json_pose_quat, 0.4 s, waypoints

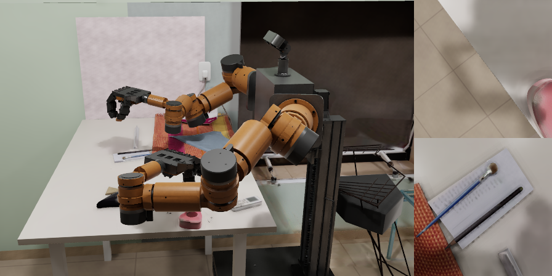R 655 -256 199, 31 7 -95, -37 93 -5, 51, tips -96 -74 149, -104 -125 152, -80 -144 151, -38 -90 41, -19 -109 34. L 363 408 121, -13 9 -99, 8 -99 -10, 136, tips -93 52 164, -169 196 129, -145 219 126, -37 91 42, -19 109 34. Camera 435 1773 820, -10 -93 -34, -99 11 0
{"right": {"position": [0.655, -0.256, 0.199], "rotation": [0.163, -0.188, 0.968, 0.006], "gripper": 0.051, "thumb": [-0.096, -0.074, 0.149], "index": [-0.104, -0.125, 0.152], "middle": [-0.080, -0.144, 0.151], "ring": [-0.038, -0.090, 0.041], "little": [-0.019, -0.109, 0.034]}, "left": {"position": [0.363, 0.408, 0.121], "rotation": [0.046, -0.996, -0.045, 0.061], "gripper": 0.136, "thumb": [-0.093, 0.052, 0.164], "index": [-0.169, 0.196, 0.129], "middle": [-0.145, 0.219, 0.126], "ring": [-0.037, 0.091, 0.042], "little": [-0.019, 0.109, 0.034]}}

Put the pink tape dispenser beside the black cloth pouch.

{"right": {"position": [0.656, -0.256, 0.199], "gripper": 0.050, "ring": [-0.038, -0.091, 0.042]}, "left": {"position": [0.375, 0.432, 0.040], "rotation": [0.028, -0.997, -0.057, 0.045], "gripper": 0.135, "thumb": [-0.093, 0.053, 0.163], "index": [-0.169, 0.196, 0.130]}}
